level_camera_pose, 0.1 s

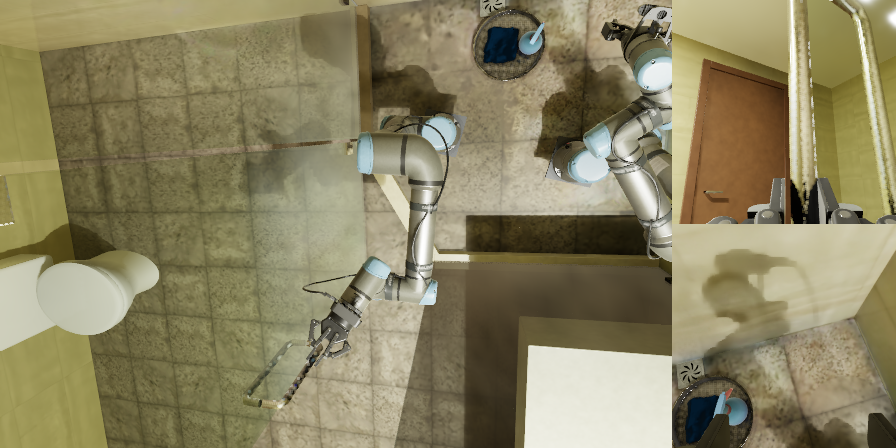R 413 1384 272, 9 87 49, 98 2 -20, 88. L -349 1012 -601, -47 -49 -73, -84 0 54, 23. Camera 2000, -27 94 -21, 96 27 0
R603846318509587549598502480088 L413753100453451427416500554023

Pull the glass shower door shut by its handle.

L430753104462451421410500543023
